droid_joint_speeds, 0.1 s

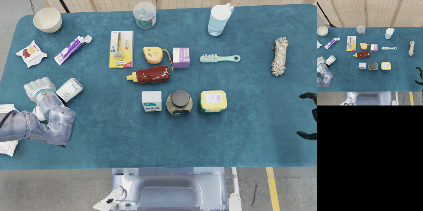R joints 16 -72 -16 -99 -74 101 -2, 310 -379 173, 37 54 -76, 89 2 45, 92, tips -33 76 127, -43 155 129, -41 81 83, -51 85 62, -65 76 51. L joints -55 -85 -13 -83 -21 77 53, 416 411 47, 0 0 -100, 70 72 0, 92, tips -17 71 137, -11 153 144, 11 77 95, 23 85 78, 40 86 69. Camera 150 0 715, 33 4 -94, 1 -100 -4

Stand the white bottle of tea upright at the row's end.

[0.00, 0.00, 0.00, 0.00, 0.00, 0.00, 0.00, 0.04, 0.000, 0.000, 0.000, 0.000, 0.000, 0.000, 0.000, 0.000, 0.000, 0.000, 0.000, 0.000, 0.000, 0.000, 0.000, 0.00, -0.01, 0.01, 0.02, 0.00, 0.00, 0.00, 0.52, 0.005, 0.066, -0.065, 0.013, -0.062, -0.002, 0.000, 0.000, 0.000, 0.000, 0.000, 0.000, 0.000, 0.000, 0.000]
